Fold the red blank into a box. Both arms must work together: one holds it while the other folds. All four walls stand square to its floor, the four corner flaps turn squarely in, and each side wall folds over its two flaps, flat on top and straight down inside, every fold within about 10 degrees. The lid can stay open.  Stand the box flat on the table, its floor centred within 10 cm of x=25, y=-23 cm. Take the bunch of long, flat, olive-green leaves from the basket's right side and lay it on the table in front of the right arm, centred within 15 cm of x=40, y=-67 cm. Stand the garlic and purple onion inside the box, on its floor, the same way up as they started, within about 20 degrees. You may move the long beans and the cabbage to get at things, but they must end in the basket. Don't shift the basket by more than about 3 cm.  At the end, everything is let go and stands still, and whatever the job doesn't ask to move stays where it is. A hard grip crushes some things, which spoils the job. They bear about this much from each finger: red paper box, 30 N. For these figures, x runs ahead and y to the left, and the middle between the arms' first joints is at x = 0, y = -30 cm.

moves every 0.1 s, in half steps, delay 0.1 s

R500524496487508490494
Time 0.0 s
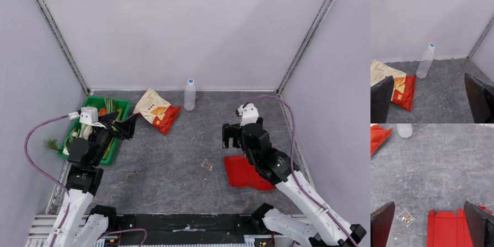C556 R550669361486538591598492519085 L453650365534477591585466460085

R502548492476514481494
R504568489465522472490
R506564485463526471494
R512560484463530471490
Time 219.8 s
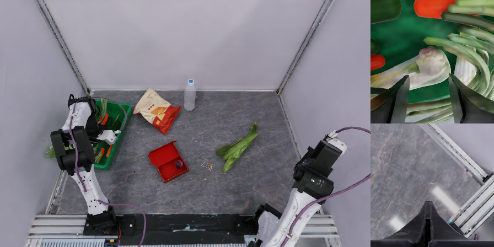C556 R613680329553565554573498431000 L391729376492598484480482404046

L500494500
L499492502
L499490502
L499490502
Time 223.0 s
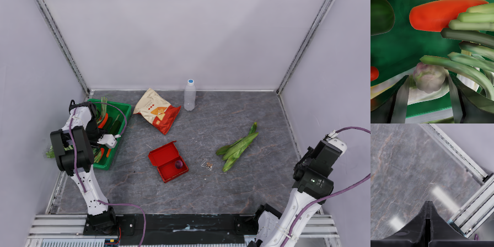C556 R613680329553565554573498431000 L389735375491598485480483403046

L501504498
L501504498
L501504498
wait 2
L501502498497500501477
L501502498497500501477
L501500498500500500483
L501500498498500499488
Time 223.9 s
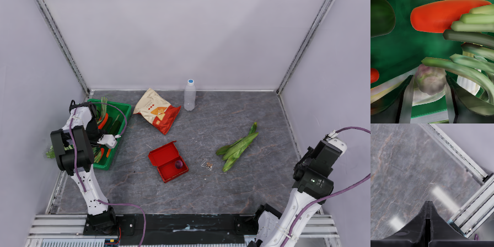C556 R613680329553565554573498431000 L389735375491598485480483404035

L501500498500500500488
L500500500500500500488
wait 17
L509480489494498499490
L518460478486498496490
L521434480488498497490
L524410486490496497490
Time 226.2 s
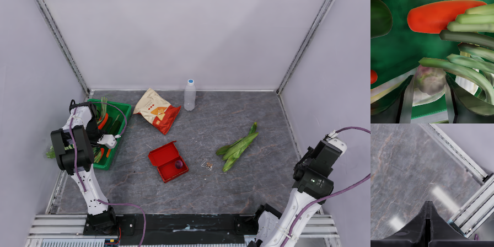C556 R613680329553565554573498431000 L389735374492598481480480404035

L531390495500490500490
L538382495503482502490
L558388488505476503490
L572390484508470502490
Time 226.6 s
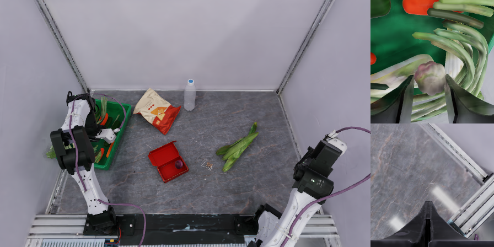C556 R613680329553565554573498431000 L391724374493597478484477404035

L586402481512466503490
L596408480517464503490
L579422480517468503490
L582432479518470501490
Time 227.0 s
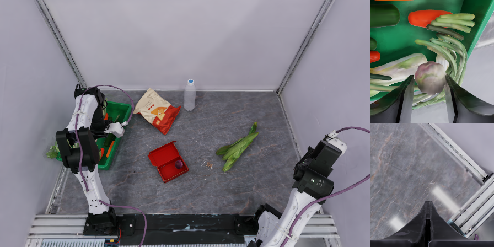C556 R613680329553565554573498431000 L402717373494597477496477403035

L586446476517468499490
L583454477517470499490
L592464471515472497490
L597472466514472496490
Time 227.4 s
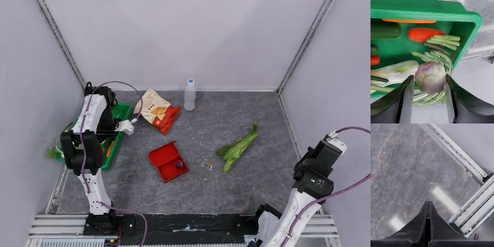C556 R613680329553565554573498431000 L413713371495598479507479402035

L598478467514472496490
L600480473515472495490
L600482476516470496490
L599482477517470494490
